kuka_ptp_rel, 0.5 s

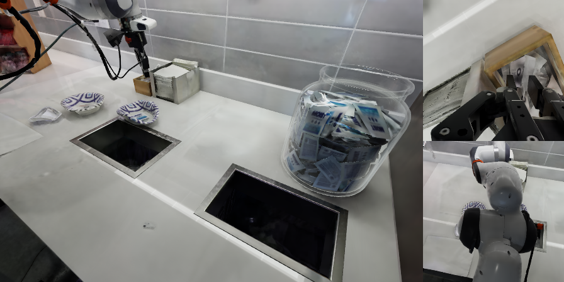R joints 0 53 21 -57 -22 115 46, 793 152 89, 12 -3 -99, 45 89 3, 22. Camera 233 -568 395, 66 45 -60, 57 -82 2

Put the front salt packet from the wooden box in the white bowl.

PTP_REL {A1 -0.08, A2 0.43, A3 -0.29, A4 -1.13, A5 -0.07, A6 1.55, A7 0.77}
GRIP(22.0)
